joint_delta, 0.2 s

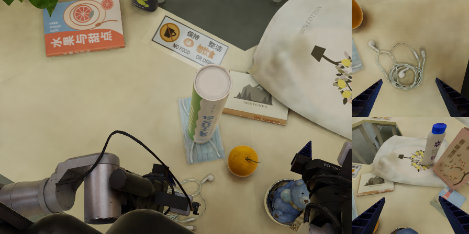R joints -11 -8 -6 -137 -14 88 -94, 437 -226 208, 79 11 -61, 15 -99 2, 103. L joints -2 30 -40 -138 25 86 108, 180 30 57, 13 -45 -88, -96 -29 0, 103. Camera 145 -8 1110, 22 12 -97, 48 -88 0

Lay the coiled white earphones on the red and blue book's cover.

L499500501526503478512500
